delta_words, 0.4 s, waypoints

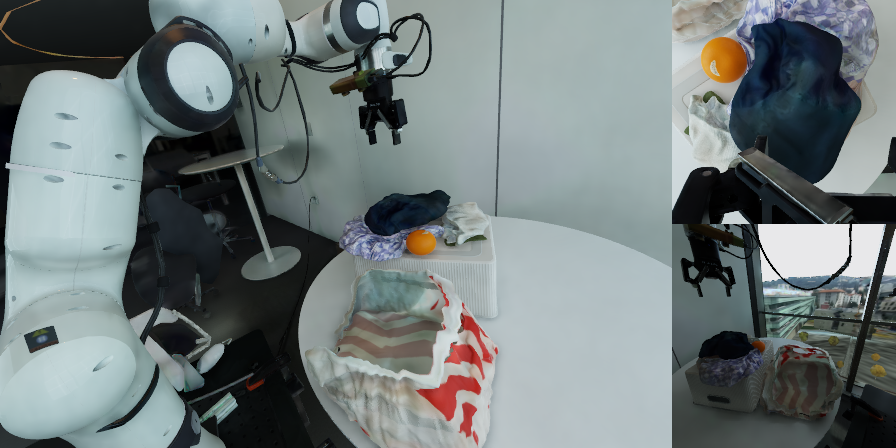R 107 127 755, 0 100 0, -55 0 84, 88. Camera 557, -8 40 91, 98 20 0

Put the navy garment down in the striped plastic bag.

R right 2 down 44 away 4 tipaway 1 cw 6 close 44
